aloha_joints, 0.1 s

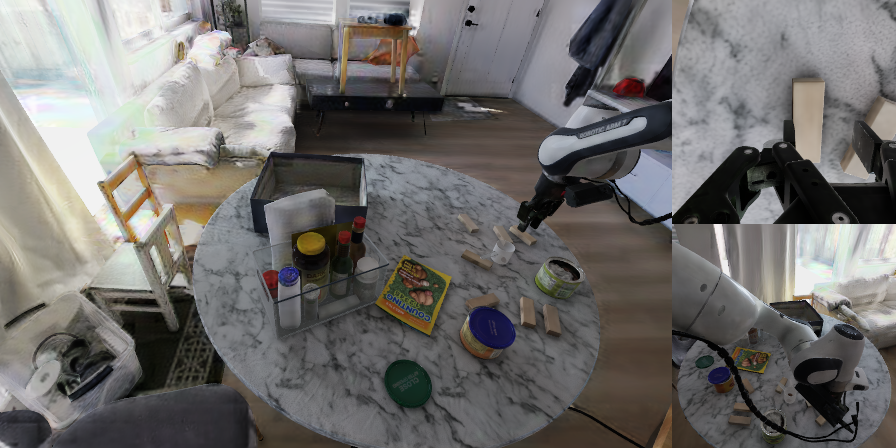R joints -40 48 2 -82 3 132 -25, 569 -451 47, 3 2 -100, 28 96 2, 48. Camera 370 452 604, 59 -51 -63, -62 -78 6
[-0.700, 0.842, 0.031, -1.436, 0.045, 2.302, -0.434, 0.54]

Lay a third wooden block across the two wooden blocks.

[-0.685, 0.863, 0.015, -1.386, 0.016, 2.262, -0.431, 0.54]
